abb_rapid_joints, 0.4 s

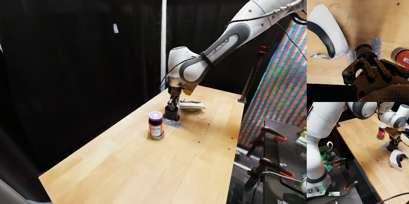R joints 1 37 10 -100 -9 137 5, 656 113 58, -1 0 -100, -17 99 0, 20. Camera 351 655 486, 56 -65 -52, -77 -64 -1
MoveAbsJ [0.9,37.4,9.9,-99.6,-9.3,137.2,5.2], vmax, fine, tool0;
g_MoveTo 20.3;

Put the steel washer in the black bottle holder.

MoveAbsJ [0.9,39.5,10.0,-97.7,-9.6,138.1,4.7], vmax, fine, tool0;
g_MoveTo 0.1;
